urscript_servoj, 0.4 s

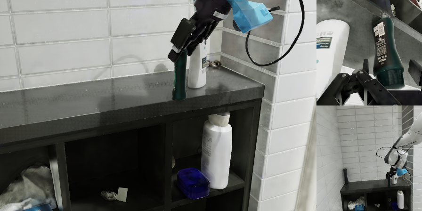R joints -17 33 11 -114 41 175 -58, 705 -111 103, 51 8 -85, -14 99 1, 65. Camera 245 499 294, 60 -70 -38, -76 -65 1
servoj([-0.3006, 0.5677, 0.1977, -1.9925, 0.7209, 3.0606, -1.0179])
rq_move(68)

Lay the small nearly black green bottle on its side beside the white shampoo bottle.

servoj([-0.3175, 0.5875, 0.2136, -1.9746, 0.7214, 3.0657, -1.0422])
rq_move(79)
